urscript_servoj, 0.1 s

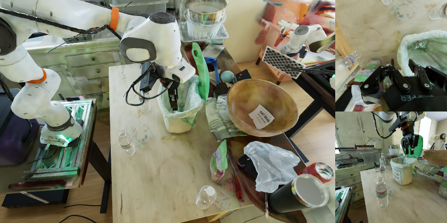R joints -11 1 1 -106 -2 116 -7, 591 -121 296, 12 -7 -99, 5 100 -6, 46. Camera 528 -599 880, 4 60 -80, 100 -7 0
servoj([-0.1985, 0.0123, 0.0108, -1.8583, -0.0398, 2.0222, -0.1305])
rq_move(121)

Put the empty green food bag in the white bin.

servoj([-0.2373, 0.0524, -0.0197, -1.7913, -0.0031, 2.0058, -0.4677])
rq_move(120)
